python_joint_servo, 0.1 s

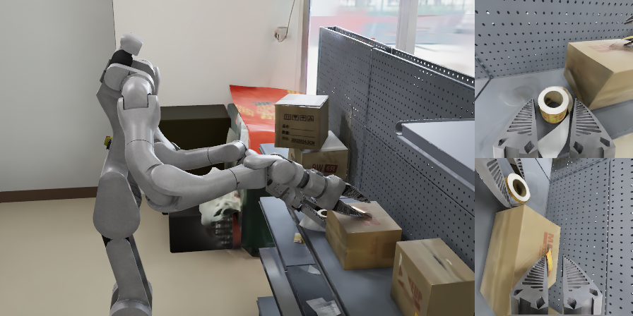R joints -67 -62 -15 -116 -31 -18 32, 542 -290 164, 85 18 -50, 49 11 87, 39. L joints 68 -20 26 -96 8 52 15, 492 -101 32, 78 -20 -59, -24 -97 0, 96. Base. Camera -40 -1731 875, 13 93 -34, 99 -13 0
right.servo_j([-1.175, -1.089, -0.257, -2.025, -0.533, -0.308, 0.566])
right.gripper.move(0.039)
left.servo_j([1.184, -0.341, 0.461, -1.678, 0.144, 0.904, 0.255])
left.gripper.move(0.096)
base.move(0.000, 0.000, 0.000)

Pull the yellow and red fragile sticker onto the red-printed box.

right.gripper.move(0.040)
left.gripper.move(0.098)
